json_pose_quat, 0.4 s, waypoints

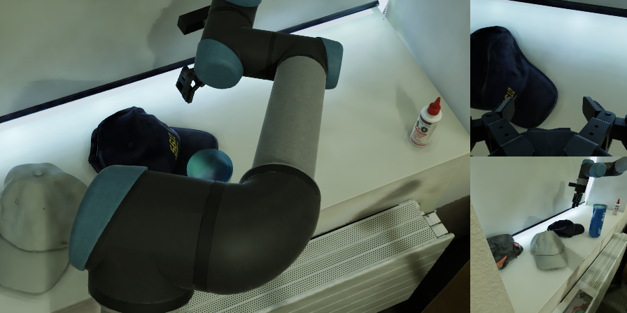R 726 -239 148, 11 20 -97, 23 -96 -17, 85. Camera 20 -19 1107, 48 -19 -85, -37 -93 0
{"arm": {"position": [0.726, -0.239, 0.148], "rotation": [0.093, -0.987, -0.111, -0.066], "gripper": 0.085}}

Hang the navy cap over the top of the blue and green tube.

{"arm": {"position": [0.703, -0.131, 0.181], "rotation": [0.153, -0.961, -0.228, 0.038]}}
